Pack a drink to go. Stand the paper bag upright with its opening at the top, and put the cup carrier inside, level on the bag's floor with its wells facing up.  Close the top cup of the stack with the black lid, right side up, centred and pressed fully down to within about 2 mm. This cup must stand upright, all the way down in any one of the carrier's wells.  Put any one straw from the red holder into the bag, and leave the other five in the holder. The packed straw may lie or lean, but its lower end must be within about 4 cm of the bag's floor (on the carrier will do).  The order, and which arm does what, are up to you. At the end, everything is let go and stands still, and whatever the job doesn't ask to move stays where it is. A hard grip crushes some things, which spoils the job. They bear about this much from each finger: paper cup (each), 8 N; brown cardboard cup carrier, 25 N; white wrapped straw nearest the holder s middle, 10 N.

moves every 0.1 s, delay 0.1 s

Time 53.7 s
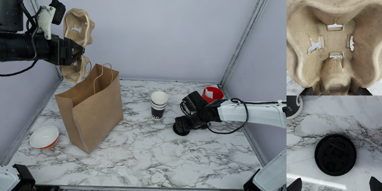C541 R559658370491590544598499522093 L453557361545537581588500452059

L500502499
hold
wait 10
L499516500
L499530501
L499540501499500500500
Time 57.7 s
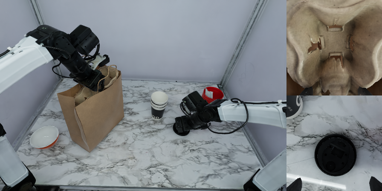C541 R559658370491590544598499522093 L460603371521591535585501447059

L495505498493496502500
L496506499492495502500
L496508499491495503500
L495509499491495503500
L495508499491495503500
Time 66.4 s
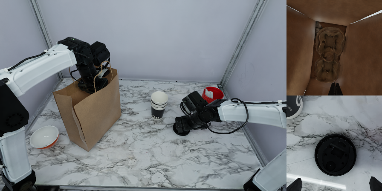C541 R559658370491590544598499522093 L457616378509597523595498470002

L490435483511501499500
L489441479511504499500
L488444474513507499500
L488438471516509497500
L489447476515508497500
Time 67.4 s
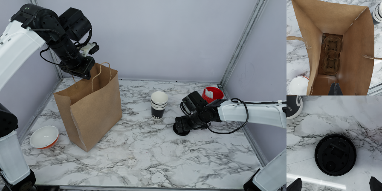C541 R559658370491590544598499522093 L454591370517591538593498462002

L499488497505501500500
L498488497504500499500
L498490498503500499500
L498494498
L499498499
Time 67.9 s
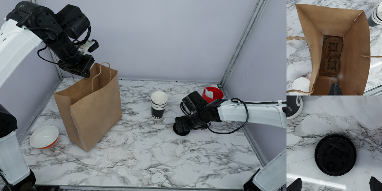C541 R559658370491590544598499522093 L454587369518589542592500462002

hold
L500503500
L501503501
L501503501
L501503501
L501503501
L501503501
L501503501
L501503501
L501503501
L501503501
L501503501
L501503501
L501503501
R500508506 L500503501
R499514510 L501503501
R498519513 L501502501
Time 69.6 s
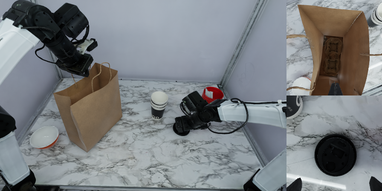C541 R559660371492590543598499521093 L453587369517589541592500462002

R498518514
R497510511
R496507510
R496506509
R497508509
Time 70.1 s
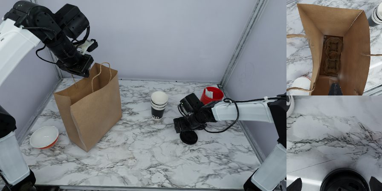C541 R559665374492590543598499521093 L453588369517589541592500462002

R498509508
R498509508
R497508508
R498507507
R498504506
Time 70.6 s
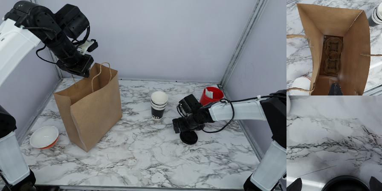C541 R559668376492590543598498521093 L453588369517590541592500462002

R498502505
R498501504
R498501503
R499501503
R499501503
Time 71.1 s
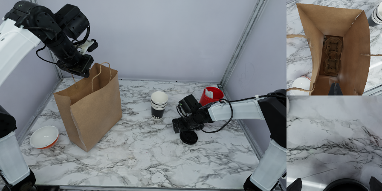C541 R558668376492590544598499521093 L453588369517589541592500462002

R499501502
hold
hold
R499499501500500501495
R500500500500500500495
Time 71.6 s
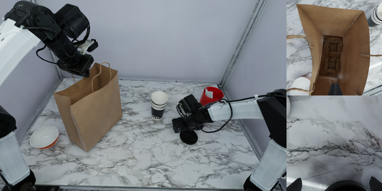C541 R558669377491590544598499521092 L453588369518589541592500462002

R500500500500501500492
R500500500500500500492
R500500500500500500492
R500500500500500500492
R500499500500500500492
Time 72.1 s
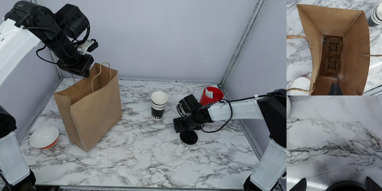C541 R558669377491590544598500521078 L453588369518589541592500462002

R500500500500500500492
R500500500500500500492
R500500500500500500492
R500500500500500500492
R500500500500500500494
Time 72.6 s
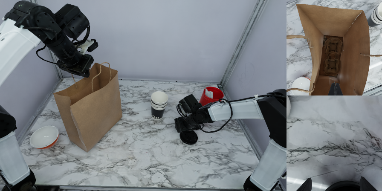C541 R558669377491590544598500521063 L453588369518589541592500462002

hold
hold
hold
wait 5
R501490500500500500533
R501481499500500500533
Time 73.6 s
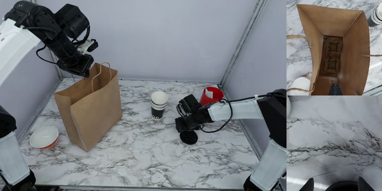C541 R558669377491590544598500521072 L453588369518589541592500462002

R505478492500500500521
R509478484
R513483476
R516492470
R517503467497501498500
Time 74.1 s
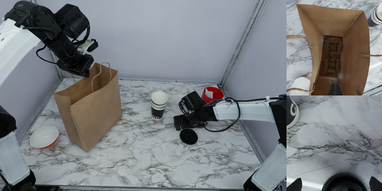C541 R560662374489588546598501521093 L453588369518589541592500462001

R514505474497501498500
R511503479
R509502480
R509502480
R508501481
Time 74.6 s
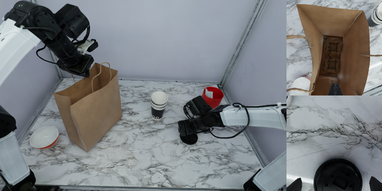C541 R564663368490589544598500521093 L453588369518589541592500462001

R507501482
R507501482
R507502482
R506502484
R504502487
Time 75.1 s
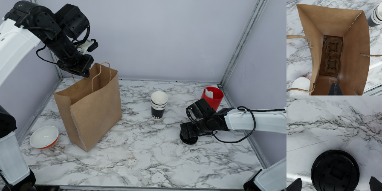C541 R565663365490589545598500521093 L453588369518589541592500462001

R503502489
R503502489
R503502490
R503502490
R503501492
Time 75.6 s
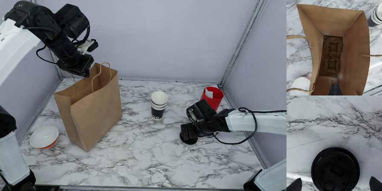C541 R565663364490589544598500521093 L453588369518589541592500462001

R503501495
R503501497
R502501498
hold
hold
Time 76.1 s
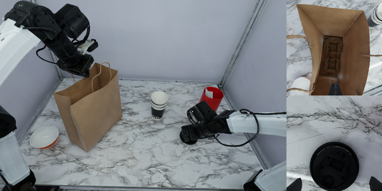C541 R566664362491590544598500520093 L453588369518589541592500462001

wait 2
R499504502
R499507504
R498510505
R498509505
R498511506
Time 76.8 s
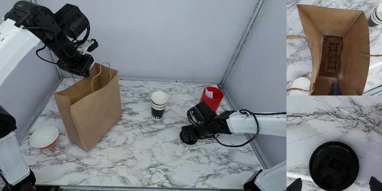C541 R566665362491590544598499520093 L453588369518589541592500462001

R498511507
R497513508
R498513507
R498510506
R499507506
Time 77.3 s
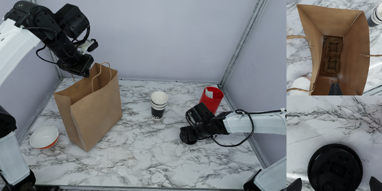C541 R566667363492590543598499520093 L453588369518589541592500462001

R499505505
R500505505
R500506504
R500506504
R500505503
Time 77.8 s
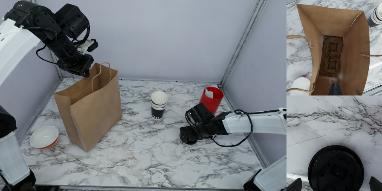C541 R565668364491589544598500520093 L453588369518589541592500462001

R500502502
hold
hold
hold
hold
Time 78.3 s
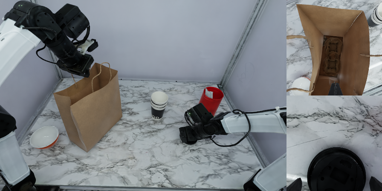C541 R565668364491589544598499521093 L453588369518589541592500462001

R500501499500500500495
R500501499500500500495
R500500499500500500492
R499500500500500500492
R499499500500500500492
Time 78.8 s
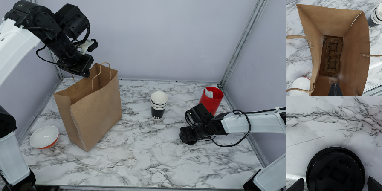C541 R565669364491589544598499521083 L453588369518589541592500462001

R499500500500500500492
R499500500500500500492
R499499500500500500492
R499499500500500500492
R500499501500500500492
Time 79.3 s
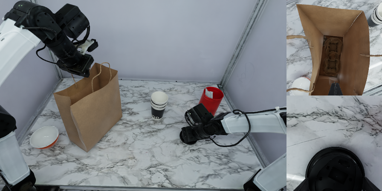C541 R565669364491589544598499521071 L453588369518589541592500462001

R500499501500500500492
R500499501500500500495
R499499500500500500495
R499500500500500500506
hold
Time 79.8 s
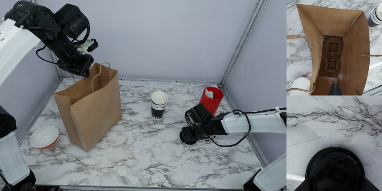C541 R565669364491589544598499521070 L453588369518589541592500462001

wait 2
R500487501
R500475501500499500500
R492454506500495500500
R485436511502491501500
R476427515502487502500
R475429513500486500500
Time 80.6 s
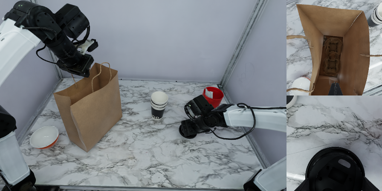C541 R561653369488588546597500525070 L453588369518589541592500462001

R475437509498485499500
R474442508497485498500
R470451509496483497500
R467454510495483496500
R464468512495483496500
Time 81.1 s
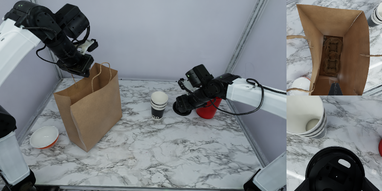C541 R549627380479586547592500540070 L453588369518589541592500462001

R465481513496484496500
R468495511495485496500
R477500505496488497500
R480503505497490498500
R483504503498492499500
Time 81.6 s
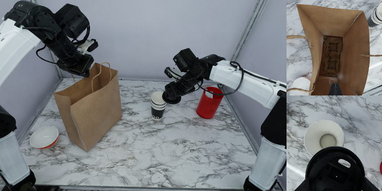C541 R539624387477588541586499551070 L453588369518589541592500462001

R482505505499493500500
R483506505499493500500
R484504504499494500500
R485500504500494501500
R486498503500495501500
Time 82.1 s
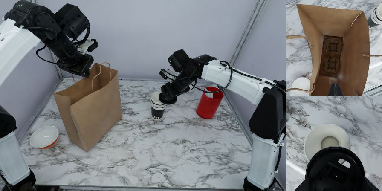C541 R535627391477590538583499555070 L453588369518589541592500462001

R487499501500495501500
R487500501500495501500
R487501501500495501500
R489499499500496501500
R490497498501496501500
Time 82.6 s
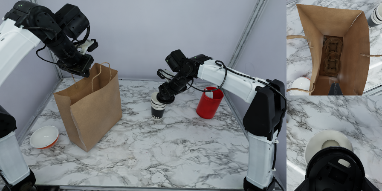C541 R533629393476590537582499557070 L453588369518589541592500462001

R492495497501497502500
R492494497501497502500
R492494497501497502500
R492494497501497502500
R493494497501497502500
R494494498
R497494500
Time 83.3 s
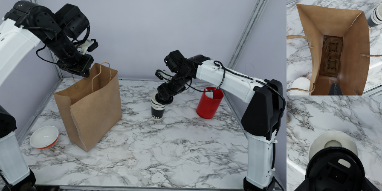C541 R532629392475590536581499559070 L453588369518589541592500462001

R499495501
R500496501
R500497501
R500498501
R501498501
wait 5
L500500500500500500505
hold
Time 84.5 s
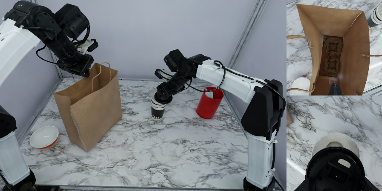C541 R531628392473589536580500560070 L453588369518589541592500462001

R497498505
R494498509
R492498512
R495508509498500498500
R498520505494500496500
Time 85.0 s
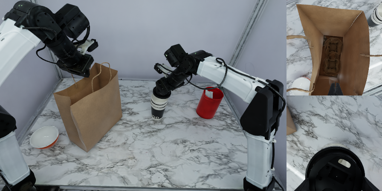C541 R528622396470586541580500560070 L453588369518589541592500462002

R500524503493500495500
R499521505494501496500
R500518503495501496500
R501520501495501496500
R503523500495501496500
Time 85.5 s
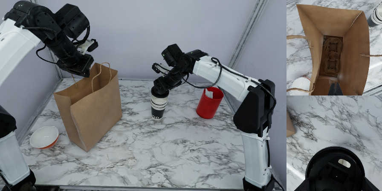C541 R527624398471587540580500560070 L453588369518589541592500462002

R503523499495501496500
R503523499495501496500
R503523499495501496500
R503523499495501496500
R503523499495501496500
R503521499496501497500
R503516499497501497500
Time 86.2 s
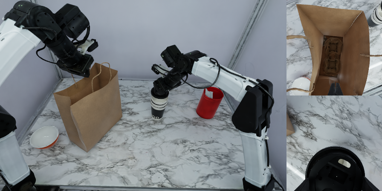C541 R527628398472589537580500560070 L453588369518589541592500462002

R503508499
R501499502
R500497501
R500497501
R500497501
R500497501
R500497501
R500497501
R500497501
R500498501
R500498501
R500498501
R500498500
R500498500
hold
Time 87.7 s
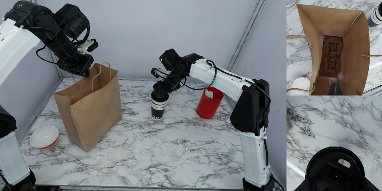C541 R527630398474590536580499560070 L454588369518589541592500462002

R500498500
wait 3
R500501500
R500505500
R500508500
R501512499
R501511498
R502509497
R503510495
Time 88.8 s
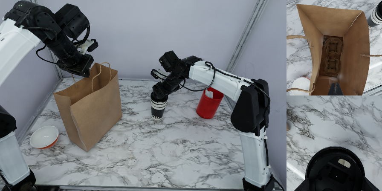C541 R527632399473588538580499560070 L454588369518589541592500462002

R504513494
R504516493497500499500
R505517492496500498500
R505515492496500498500
R505512492496500498500
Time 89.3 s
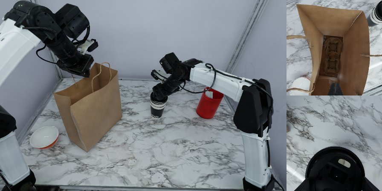C541 R527634399472587539580499560070 L454588369518589541592500462002

R505512492496499498500
R505512492496499498500
R504512492495499498500
R504512492495499497500
R504511493495500497500
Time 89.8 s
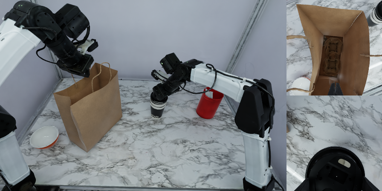C541 R527634399471587540580499560070 L454588369518589541592500462002

R504511493496500497500
R504511493496500497500
R503510494496500497500
R504510495496500497500
R504510495496500497500
R503501496496500497500
R502492497496500497500
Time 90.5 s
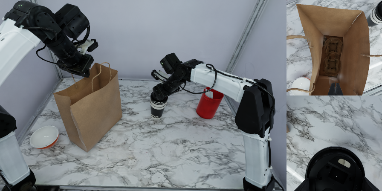C541 R527634398471587540580499560070 L454588369518589541592500462002

R502483498496500498500
R499475501
R496463504
R494452506503499502500
R495444505506500504500
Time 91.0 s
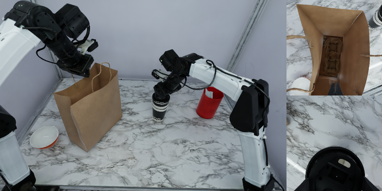C541 R528628396476591534580499560070 L454588369518589541592500462002

R498443502507500505500
R503444496509500507500
R505442494512500509500
R503452496512500509500
R500454499512500509500
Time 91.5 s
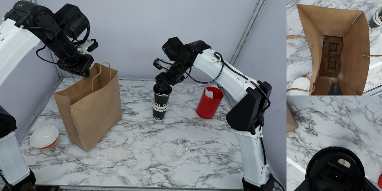C541 R530617394475590535580499560070 L454588369518589541592500462002

R496458505512500509500
R493467509511500508500
R492471509510500508500
R493471510510500508500
R493472509509500507500
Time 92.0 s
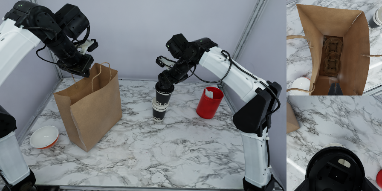C541 R530612394472588539580499560070 L454588369518589541592500462002

R495475506508500506500
R496480504506499505500
R498487502504500503500
R499495501
hold
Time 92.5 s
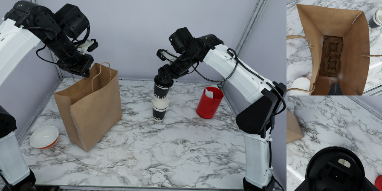C541 R529605395467583545580499560070 L454588369518589541592500462002

R500505500
R500505500
R500504500
R500505501
R500504500
R500504500
R500504500
R500504501
R500504501
R500504500
R500505500
R501506500
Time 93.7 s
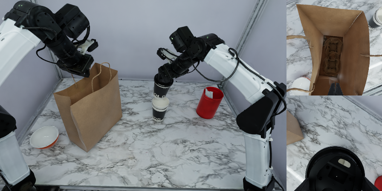C541 R529605395467582546580499560070 L454588369518589541592500462002

R501506500
R501505500
R500504499
R501503499
hold
hold
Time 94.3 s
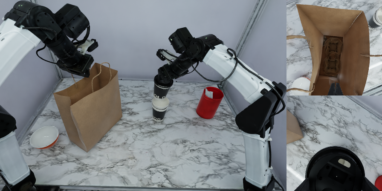C541 R529606395467583545580499560070 L454588369518589541592500462002

hold
R494495487500497500500
R487490475500495500500
R482484463501493500500
R484484466501494501500
R486484462501494501500
R490486461502495501500
R488489455501494500500
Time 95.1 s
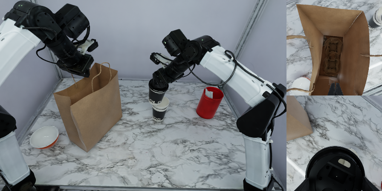C541 R522606385465585540576500565070 L454588369518589541592500462002

R488489464502494501500
R486492468503494502500
R489501469502495501500
R486507464502494500500
R485499472503495502500
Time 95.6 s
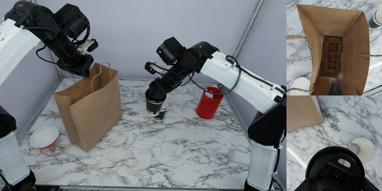C541 R518611370466588533570500572070 L454588369518589541592500462002

R484499474504495503500
R486501476504496504500
R485509469503495503500
R486502475504495503500
R484502476504495504500
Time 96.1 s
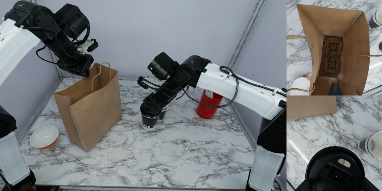C541 R513619358466590529564499577070 L454588369518589541592500462002

R485503477504495504500
R484511470503495503500
R487504476503496504500
R486505476503495504500
R486505477503495505500
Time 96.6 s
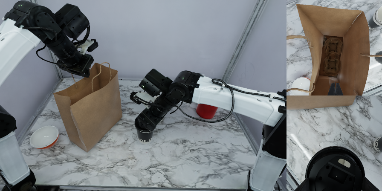C541 R508626349466591525559499581070 L454588369518589541592500462002

R485511471503494504500
R486505476503495504500
R487508480503495504500
R489508486503496505500
R491514486502496504500
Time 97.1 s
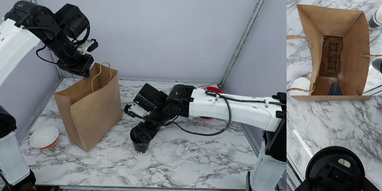C541 R504634340465591522553500585070 L454588369518589541592500462002

R491512485502495504500
R490506488502495505500
R491503492502497505500
R493502495502497504500
R494502496502498504500
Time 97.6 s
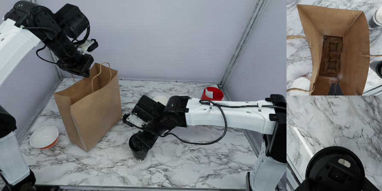C541 R503641337464591521550500586070 L454588369518589541592500462002

R495503496502498504500
R496503496502498503500
R496503496502498503500
R495502496502498503500
R496503496502498503500
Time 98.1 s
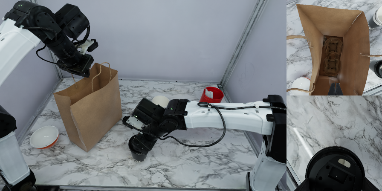C541 R503643337463590522550500586070 L454588369518589541592500462002

R498503496
R498503495
R498503496
R498503495
R499503495
